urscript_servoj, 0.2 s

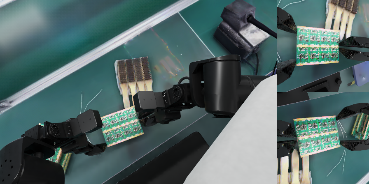R joints -17 -34 50 -133 -17 79 18, 298 -11 48, 19 45 -87, 92 -38 0, 5. L joints -19 49 -44 -114 -12 29 -70, 327 124 46, -11 -47 -88, -98 22 0, 63. Camera 172 82 859, 25 -16 -96, -54 -84 0
servoj([-0.2994, -0.5921, 0.8766, -2.3128, -0.2921, 1.3770, 0.3186]) # right
rq_move(242) # right
servoj([-0.3241, 0.8614, -0.7635, -1.9932, -0.2038, 0.5147, -1.2150]) # left
rq_move(80) # left

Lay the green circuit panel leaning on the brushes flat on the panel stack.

servoj([-0.3353, -0.5791, 0.8773, -2.3262, -0.3064, 1.3688, 0.3505]) # right
rq_move(241) # right
servoj([-0.2991, 0.8830, -0.7294, -2.0475, -0.1673, 0.5450, -1.2130]) # left
